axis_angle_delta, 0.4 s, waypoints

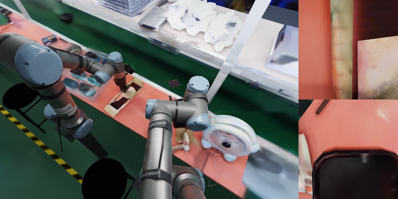R 315 -304 182, 0 0 -100, 78 62 0, 69. L 390 180 30, 0 -1 -100, -7 -100 1, 27. Camera -85 -344 944, 46 29 -84, 53 -85 -1

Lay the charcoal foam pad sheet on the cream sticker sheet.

right position: 0.0 0.0 0.0; rotation: -0.09 0.35 0.93 0.1; gripper: 2.9
left position: 2.6 -2.5 6.1; rotation: -0.10 0.92 0.38 0.1; gripper: 2.8
